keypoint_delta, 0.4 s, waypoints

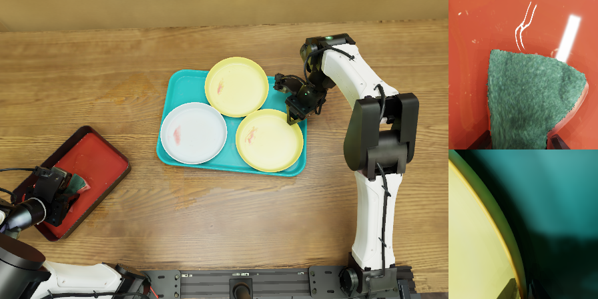R 178 768 352, -26 93 -26, 70 37 61, 4. L -413 768 146, 24 83 50, 90 -1 -43, 32. Camera 788, -1 94 33, 100 1 0

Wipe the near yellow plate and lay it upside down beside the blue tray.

R501501500500500502494497496 L500489502470500514527500487
